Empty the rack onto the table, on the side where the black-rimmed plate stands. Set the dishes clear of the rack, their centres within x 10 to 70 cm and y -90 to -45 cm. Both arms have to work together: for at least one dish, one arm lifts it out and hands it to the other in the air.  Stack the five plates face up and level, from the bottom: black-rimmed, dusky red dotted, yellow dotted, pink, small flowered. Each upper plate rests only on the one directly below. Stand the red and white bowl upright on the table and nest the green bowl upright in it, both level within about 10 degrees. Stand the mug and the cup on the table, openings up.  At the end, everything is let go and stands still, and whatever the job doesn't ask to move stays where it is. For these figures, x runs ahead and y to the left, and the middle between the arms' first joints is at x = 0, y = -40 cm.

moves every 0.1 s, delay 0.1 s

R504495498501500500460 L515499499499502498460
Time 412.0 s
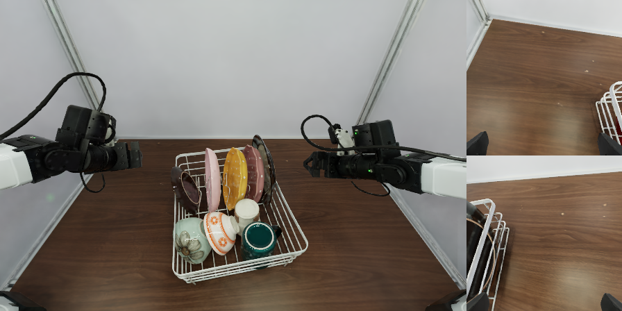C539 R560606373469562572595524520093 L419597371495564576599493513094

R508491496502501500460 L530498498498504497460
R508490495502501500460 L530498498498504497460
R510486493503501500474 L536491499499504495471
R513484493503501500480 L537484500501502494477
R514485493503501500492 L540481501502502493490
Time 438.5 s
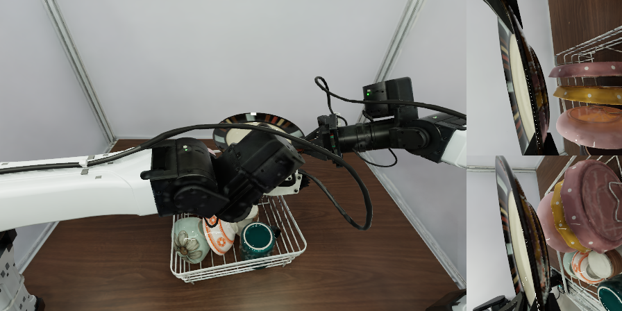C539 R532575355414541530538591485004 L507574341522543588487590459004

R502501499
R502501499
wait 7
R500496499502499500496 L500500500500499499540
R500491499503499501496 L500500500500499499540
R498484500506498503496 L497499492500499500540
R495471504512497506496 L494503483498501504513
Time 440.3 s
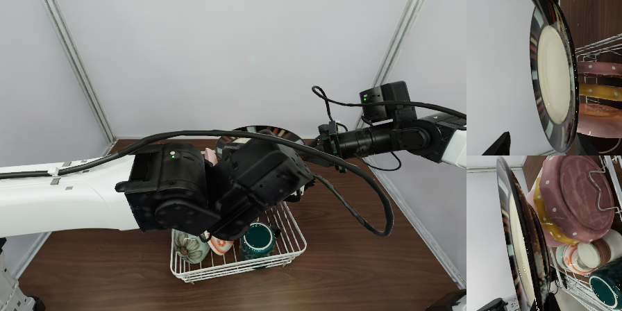C539 R534580352416548526542587475004 L505566333522537590500593462055

R496459510517503508496 L493532460477508499500
R497456512517506509496 L501553467473508501500
R501455514516510509496 L509567467470509502500
R499454511515507510496 L511566470474510507500
R500455511514509510496 L514569473475509505500
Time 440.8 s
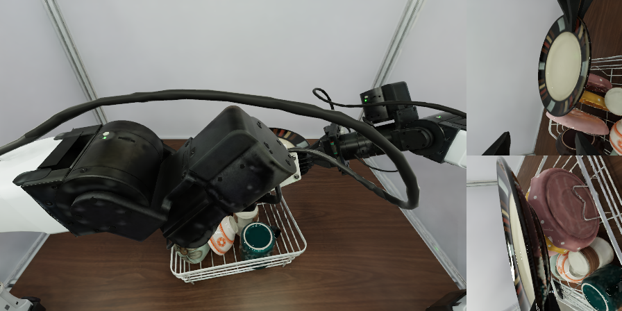C539 R537581354422553534545585472004 L502559325531540586524585452055

R502458513512512510496 L516573476475506504500
R500459512513509511496 L514570478478507507500
R503461516512512511496 L518573484478504504500
R499460514513508512496 L516570485481505508500
R496458514514506512496 L515569485483507512500
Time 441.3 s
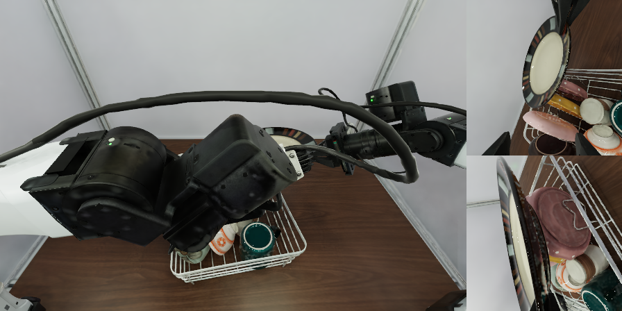C539 R541582355429556542543582463004 L505564323536545582538573443055

R499458517514509512496 L519575488482505510500
R497456516515507512496 L517575488484505512500
R496455515516505512496 L515575489485506514500
R493453513517502512496 L511572487486508518500
R497459519515506513496 L515576493485504513500
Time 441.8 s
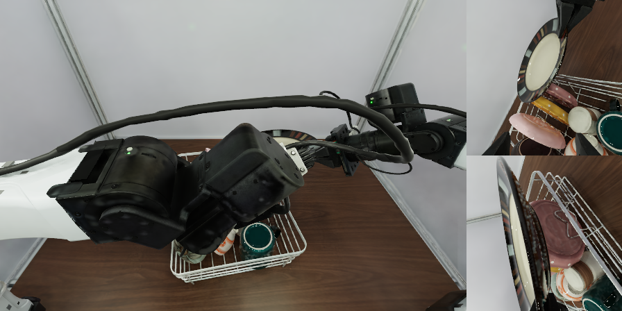C539 R543584357434559547541580457004 L508566323537546581547566441055

R497458518515506513496 L515574493485505514500
R496458518516505513496 L514574492486505515500
R493457516517502512496 L510570489487508517500
R499462523515507512496 L514575493486504512500
R498461522516506512497 L513574493486505513500
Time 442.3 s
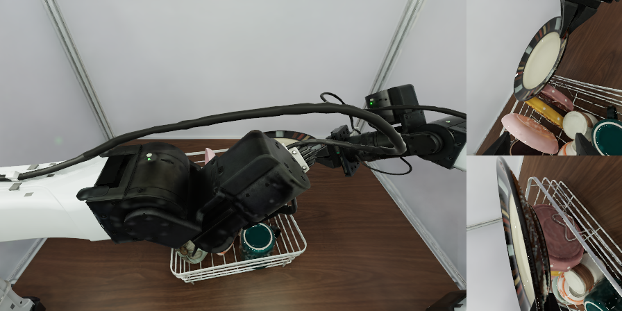C539 R544585358436560548539579453004 L510569325536546581553562442055

R497461522516506512496 L512573492486505514500
R495458521517504512496 L509571489487507518500
R500466529515508512496 L512576495487504513500
R499466528516507512496 L511575494487504514500
R498465528516506512496 L510574494488505515500
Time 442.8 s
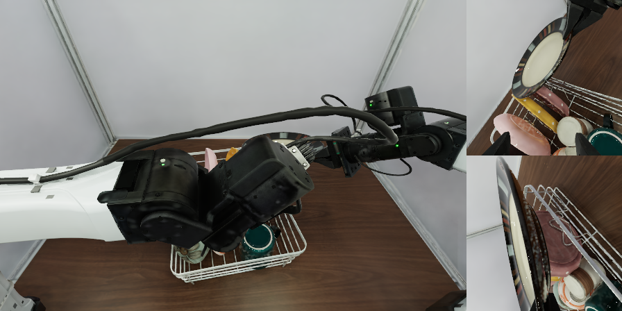C539 R546587359439561551536578449004 L512572327536545582560556443055

R495463525517504511496 L507571491488507518500
R499470533515508511496 L510575496488503514500
R498470532515507511497 L509573496488503514500
R497469531516506511497 L508573495488504515500
R496467528516505511497 L505571493489505517500
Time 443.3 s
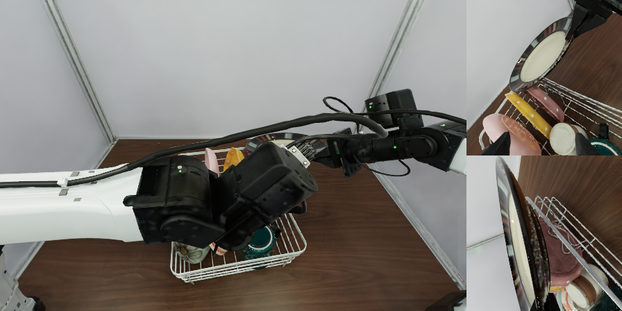C539 R549589362443562554532577445004 L514575329535544582566551445055

R499475534515507511497 L506572497489502514500
R498474533515506511497 L505571497489503515500
R498473532516506510497 L504571496489504516500
R502479536515508509497 L505575500489502514500
R499476531515506509497 L504572497489503515500
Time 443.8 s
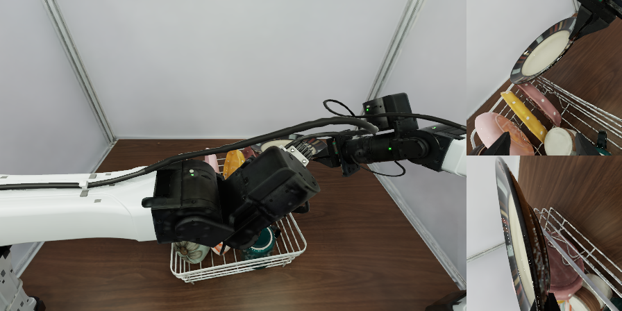C539 R551592365446562556528577442004 L515577331534544583571547447055

R501480535515507510497 L505574499489501514500
R499477531515506509497 L504573496489503516500
R503484535515508509497 L504575499489501513500
R499478532516506509497 L503571497490502514500
R504485538515508509497 L503574501489500511500
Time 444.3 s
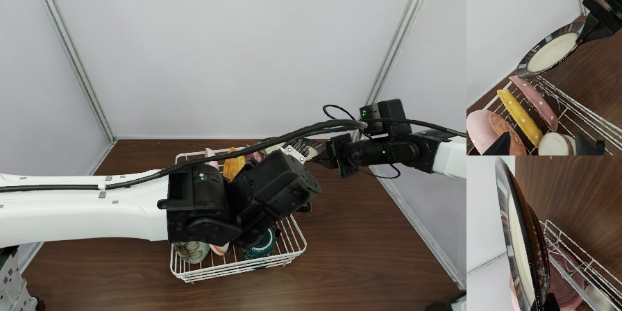C539 R554597369450564559524575438004 L516580334531542585577541451055

R501479534516506509497 L503574498489502513500
R498472532518505510497 L502572496489503515500
R500467535520506510497 L502573496489503515500
R503470541521507511497 L502574498489501512500
R502468541522506511497 L502573498489502513500
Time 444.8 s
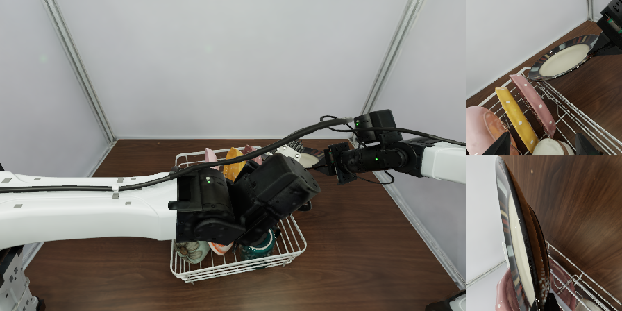C539 R557605371455568558522571433004 L517581337529540587583534456055

R500467538521505510497 L501573496489503515500
R503473538521506509497 L501574498489502513500
R499467535521505509497 L501572495489503514500
R498466534521504509497 L501572494489504516500
R501470534520505508497 L501573496489504516500
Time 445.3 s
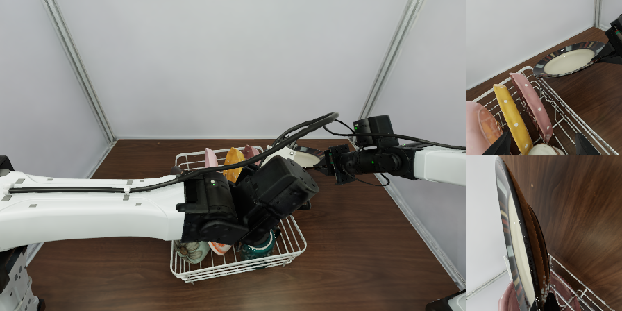C539 R560610375458567561517572433004 L517583339527538588588526461055

R506479536521506508497 L500573498488501512500
R505478536521506508497 L500573497488502513500
R503474533521505508497 L500572495489504515500
R505477534521505506497 L500573496488503513500
R501467535524504507497 L500571494489504514500
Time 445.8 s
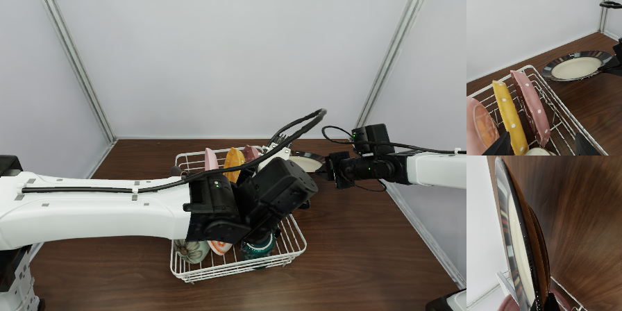C539 R564617376462569561515570431004 L517585341525537589592520466055

R504469539525505507497 L500570496488503513500
R511477538527507505497 L499572497488501510500
R509472536526505506497 L500571495488502512500
R505466534525504506497 L500571494488504514500
R509468535527505504497 L499571494488503513500
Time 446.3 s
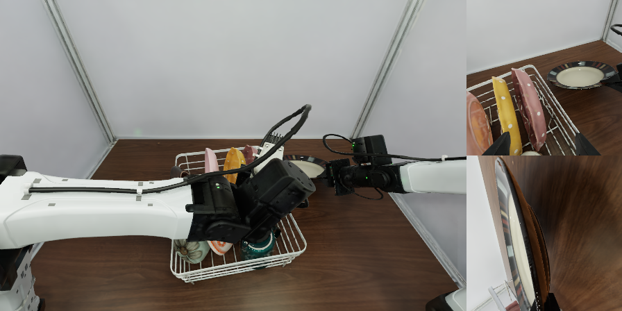C539 R568625378466569564513571431004 L516585343524535590595510471055

R509468537530505503497 L499571495487502511500
R516477534532506500497 L497571496487500507500
R521481530532507498497 L497570496486500505500
R520477529532506497497 L497570495486501506500
R515476528529506499497 L499570498487502508500
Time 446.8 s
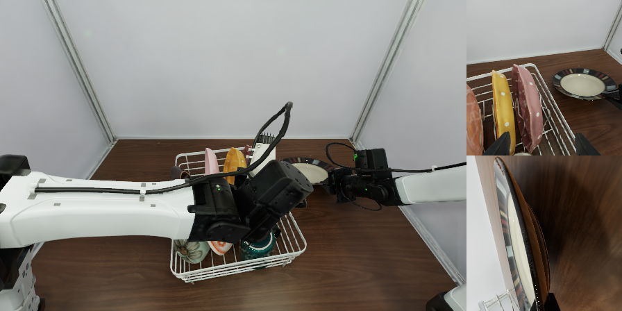C539 R572632379470564570514576436004 L516587344522534591597496478055

R511477527526505500497 L501569500487504511500
R508478525523505501497 L502569501488505513500
R507479522521504502497 L503572500488506515500
R506476520518504502497 L504573496488508517500
R506475519517504502497 L504573493487509519500
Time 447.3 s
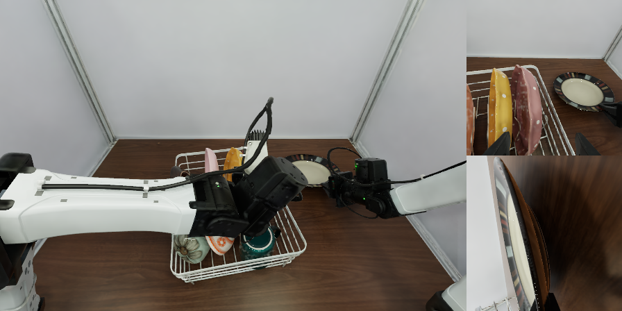C539 R575635381473558577515582444004 L515587348521533592597486483055

R506473518516504502497 L504572491487509520500
R506473517516504502497 L504571490487509520500
R505473517515503502497 L504571490487509520500
R506476517515504502497 L504571492487509520500
R505479517515503502497 L503568494488509519500
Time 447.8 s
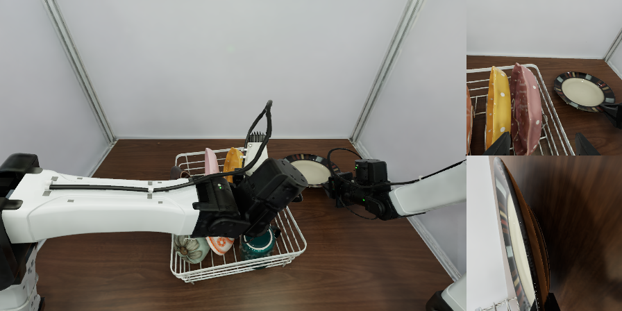C539 R575635381473557578515582445004 L515590348520534592598486483055

R504482516515503502497 L502557495489508515500
R503483514514502502497 L502541497490507510500
R502485513513502502497 L503533497491507508500
R502483512512502502497 L504533496491507508500
R502482512512502502497 L505532494491507508500
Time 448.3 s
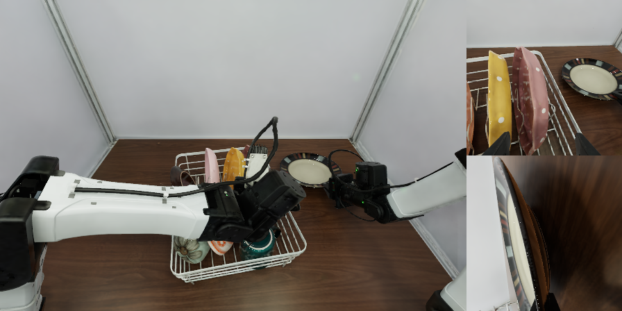C539 R576637382475554580514584448004 L515598350518538591598492484055

R501482510511502502497 L506532493491508508500
R501481510511501502497 L506532492492508508500
R501481510510502502497 L506531492492508508500
R501481511510501502497 L505531492492507508500
R501481511510501502497 L504529493492507508500
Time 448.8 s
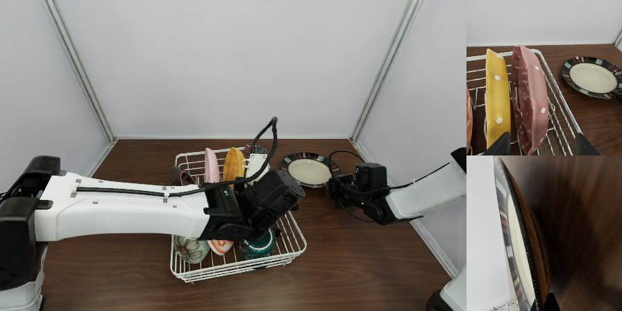C539 R576637382475553581514585449004 L515599350519539590598492483055

R501481511510501502497 L502524494494506507500
R500481510510501502497 L500515495495504505500
R498481510509500502497 L500505497498502503500
R497480509509500502497
R496480509508499502497 L501496501
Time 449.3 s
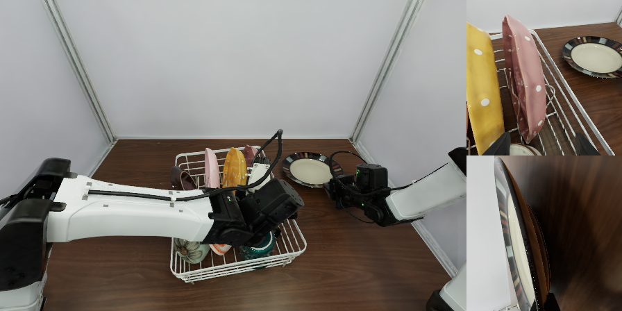C539 R578637383477552582514585450004 L516607348521547586597497478055

R496481509508499502497 L501495501
R496483508507499502497 L502495501
R496485507506499501497 L502495501
R497489505504499501497 L502495501
R497492503 L502495501
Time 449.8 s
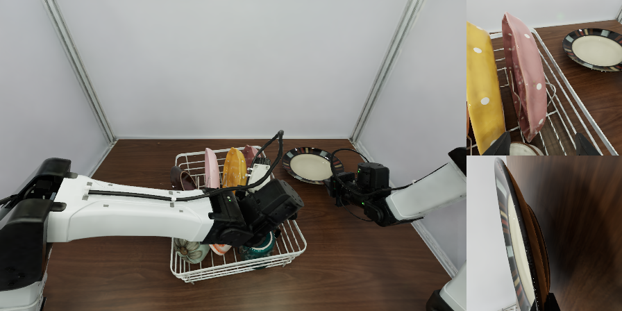C539 R578634384476547585513588454004 L515607348521547586597498477055

R497495502 L501495501
R498496502 L501495501
R498496502 L500497501
R498496502 L500497501
R498496502 L499498501
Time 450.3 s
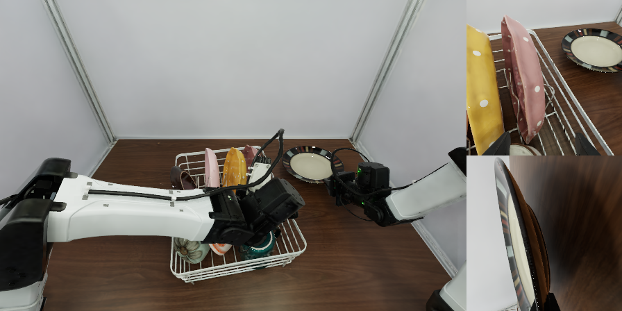C539 R577634385476547585513588455004 L516606348521547586597497477055

R498496502
R499496502
R499496502
R499499502
R499502502
R499505502
R500506502
R500510502501501500497
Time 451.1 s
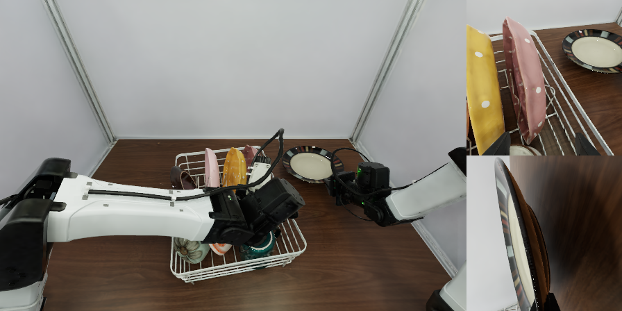C539 R577634385476546585512589456004 L516606348521546586598498478055

R499514502
R499519501
R501521499
R501518499
R501516499499502500497
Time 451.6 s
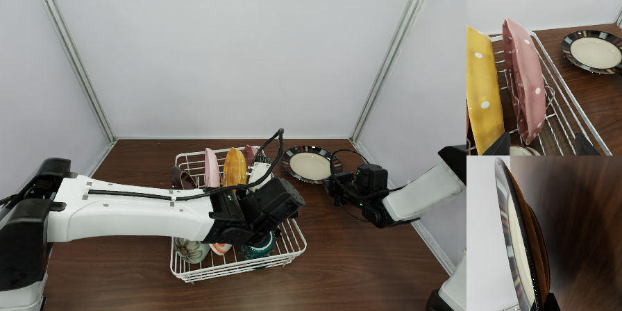C539 R577635386476545586512589457004 L516606348521546586598497478055

R501517499
R501519499
R501521498
R501521497
R501520497
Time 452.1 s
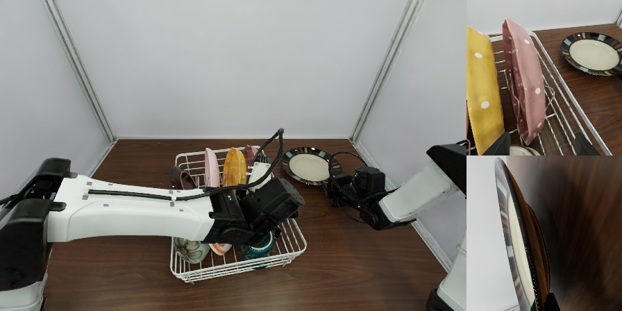C539 R577638386476544586511590457004 L516606348521546586598497478055

R501519497
R501520497
R501521496
R501522496
R501520495
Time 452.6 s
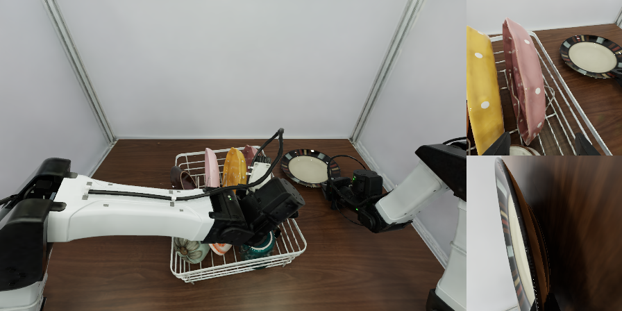C539 R577641387476543587510590458004 L516606348521546586598497478055

R501518495497502499497
R501518494496502499497
R501518493496502499497
R501518493496501498497
R502518493496501498497
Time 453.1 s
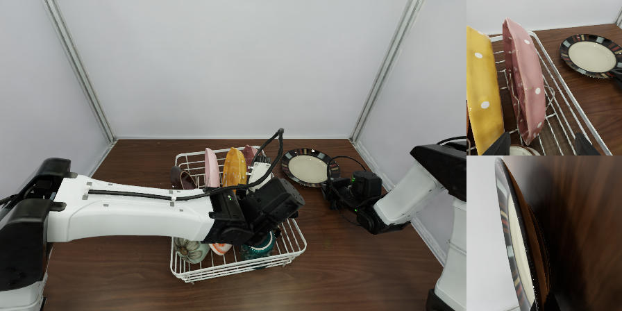C539 R577641387476542588510591459004 L516606348521546586598497478055

R502517493495501498497
R502517492495501498497
R502517492494501498497
R502517492494501498497
R503516491493500498497
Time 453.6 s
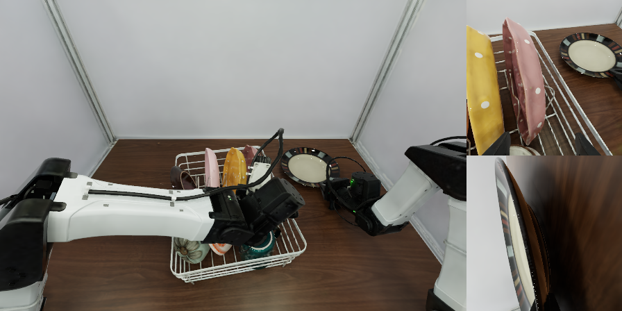C539 R577641388477540589509592461004 L516606348521546586598497478055

R503516491493500498497
R503516491493500498497
R503516491493500498497
R503516491493500499497
R502515492493500499497
R502515492493500499497
R502515492494500499497
R502515492494500499497
R500500500500500500497
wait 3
L500500500500500500478
L500499500500500500478
L500500500500500500485
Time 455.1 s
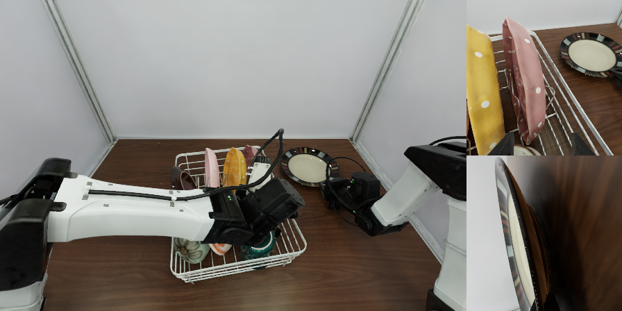C539 R577641388477540589509592462004 L516606348521546586598497478041

L500500500
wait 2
L499503505
L499507510
L500511518
L503513521
L506514517
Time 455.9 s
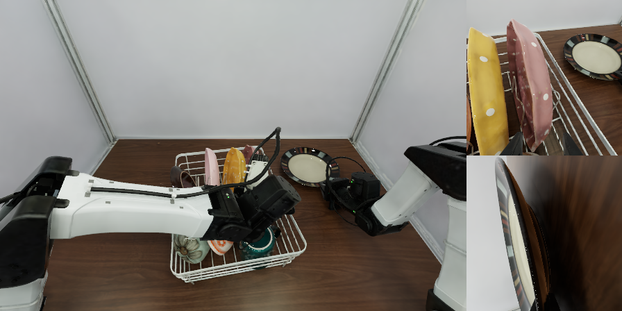C539 R577641388477540589509592462004 L514606351519545587598498480033

L509518513498503501500
L512521510498504501500
L513520508497504501500
L513517509498504500500
L513514509498503500500
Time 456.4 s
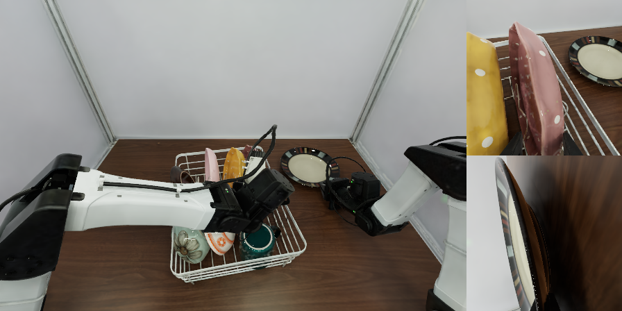C539 R577641388477540589509592462004 L514609357518545587598499480033

L513511509498503499500
L513512510498502499500
L512512510498502498500
L511510507499502499500
L511507503499503499500
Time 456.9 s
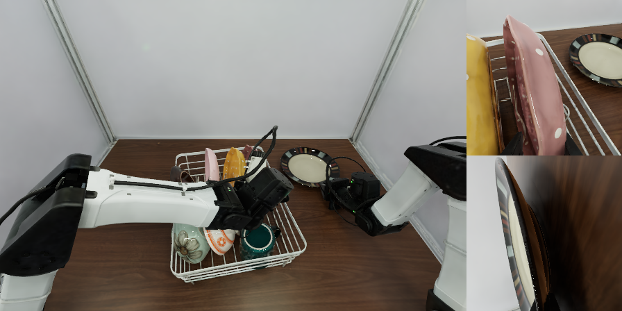C539 R577641388477540589509592462004 L515611360519546587598499480033

L510506502499502499500
L510507502
L510507502499502498500
L509506501
L506503501
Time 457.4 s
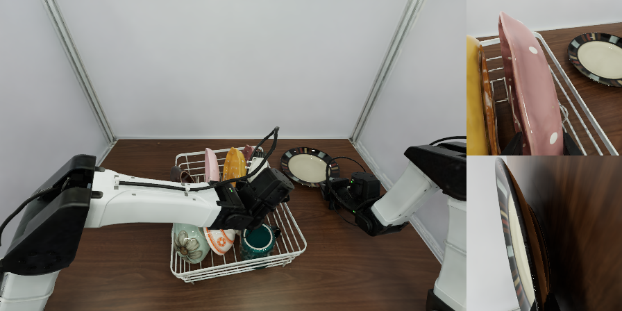C539 R577641388477540589509592462004 L516613360519546587598499479033

L504498500
L503496500
L501497500
hold
hold
